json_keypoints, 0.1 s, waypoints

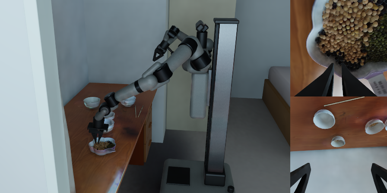R 272 -240 370, 55 7 -83, -1 100 8, 89. L 508 384 66, 11 2 -99, -99 -13 -11, 11. Camera 70 1790 845, 12 -93 -34, -99 -13 0
{"right": {"points": [206.1, -248.6, 470.3, 272.7, -294.8, 366.3, 271.7, -185.9, 374.7]}, "left": {"points": [495.2, 381.5, 185.4, 492.8, 382.3, 64.4, 523.2, 386.5, 67.8]}}

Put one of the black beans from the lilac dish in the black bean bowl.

{"left": {"points": [494.9, 379.5, 177.8, 493.0, 379.6, 56.9, 523.0, 383.5, 60.2]}}
